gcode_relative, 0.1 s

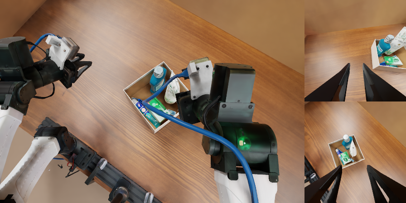R 321 -20 282, 37 42 -83, 76 -64 2, 56. L 256 306 217, 83 -16 -54, -19 -98 1, 32. Camera 146 -22 758, 22 15 -96, 56 -83 0

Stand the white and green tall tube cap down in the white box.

T1 G91 G1 X0.5 Y0.0 Z-0.1 A0.0 B0.0 C0.0 S56.6
